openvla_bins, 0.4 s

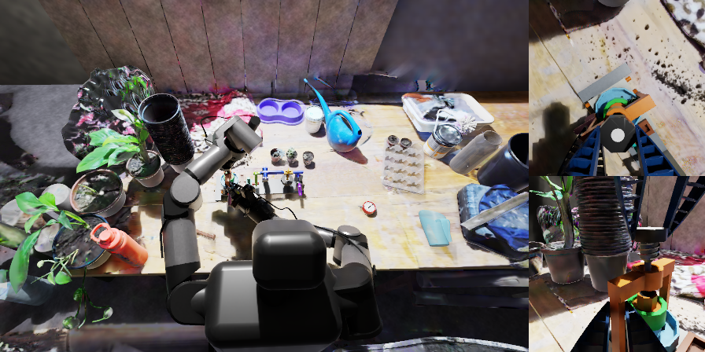R -151 38 1171, -74 -58 33, 67 -64 38, 14. L -152 -41 1130, -33 33 89, 49 -75 45, 32. Camera 1154, 1 -51 -86

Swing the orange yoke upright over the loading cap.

128 128 128 128 128 128 0 128 131 133 128 128 128 0
